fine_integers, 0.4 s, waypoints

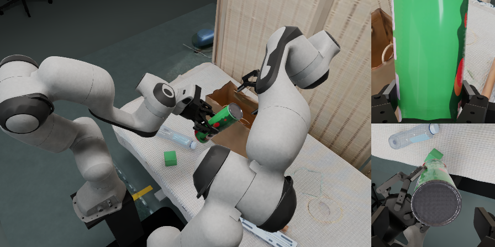R 514 35 434, -43 40 -81, -3 -90 -43, 85. L 436 96 310, 59 -57 -57, -70 -72 0, 59. Camera -82 -411 1170, 38 51 -77, 80 -60 0
51437,3494,43379,-26286,-901,6069,8487,43646,9574,30980,23311,-9482,12193,5858

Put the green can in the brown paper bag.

48247,5483,38218,-26447,-866,5947,8500,43912,9657,31017,23316,-9431,12161,1879
